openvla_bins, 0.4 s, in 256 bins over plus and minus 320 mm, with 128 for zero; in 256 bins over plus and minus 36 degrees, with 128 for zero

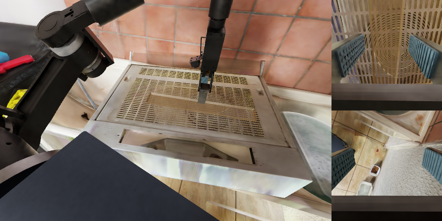R 583 238 148, 16 47 87, 98 -20 -8, 84. L 120 -56 519, 0 70 71, 22 -69 69, 60. Base. Head 32 47. Camera 528, 0 -69 -72

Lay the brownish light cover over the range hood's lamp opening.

128 128 128 128 128 128 255 128 130 129 128 128 128 242 128 128 128 128 128
